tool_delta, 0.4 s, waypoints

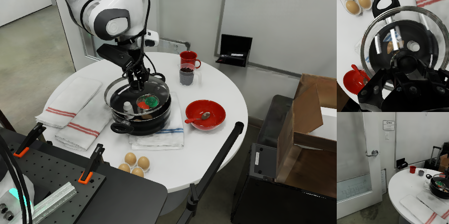R -113 562 756, 0 100 -1, -75 1 66, 46. Camera 753, 1 68 73, 100 -1 0

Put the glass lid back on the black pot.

R484503501499499499460
